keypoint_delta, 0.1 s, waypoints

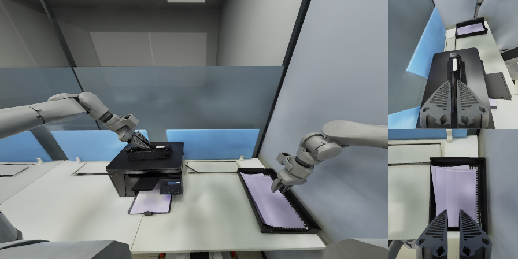R 450 563 374, 0 99 15, 100 0 -1, 35. L -279 385 535, 52 82 23, 5 24 -97, 16. Base. Camera 714, 0 46 89, 100 0 0

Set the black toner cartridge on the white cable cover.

R499499499498501503507500502 L499475498500496516501503485 B500500501
